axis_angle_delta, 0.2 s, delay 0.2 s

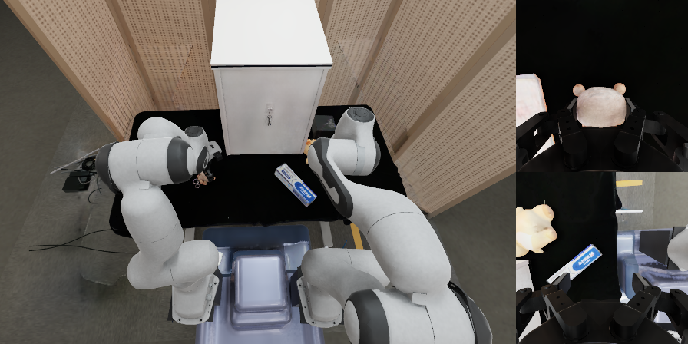R 332 -249 298, 0 0 -100, -100 0 0, 85. L 477 262 29, 0 1 -100, -81 -58 0, 58. Camera -146 19 1122, 51 -1 -86, 2 -100 2

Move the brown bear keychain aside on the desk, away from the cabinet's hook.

left position: -0.1 0.0 2.9; rotation: -1.00 -0.07 0.01 0.5; gripper: 1.8
